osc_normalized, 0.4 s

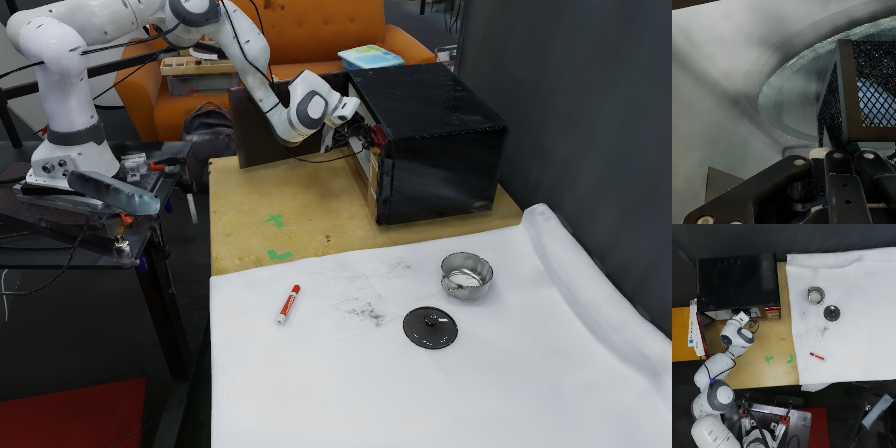R 785 250 116, 75 0 -66, 0 100 0, 3. Camera 670 -1122 899, -2 79 -62, 100 2 0

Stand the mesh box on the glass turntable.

[0.010, 0.004, -0.005, -0.005, 0.000, 0.008, 1.00]
